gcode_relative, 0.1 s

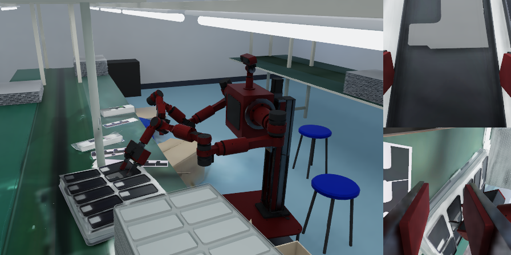R 561 19 172, 7 82 -56, -3 57 82, 25. L 778 271 71, 58 24 -78, 38 -92 -1, 79. Base. Camera 771 1837 862, -20 -92 -34, -98 21 0

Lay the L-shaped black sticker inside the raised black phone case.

T1 G91 G1 X0.0 Y0.0 Z0.0 A0.0 B0.0 C0.0 S25.6
T2 G91 G1 X0.7 Y0.0 Z1.9 A0.1 B-0.5 C0.2 S63.7
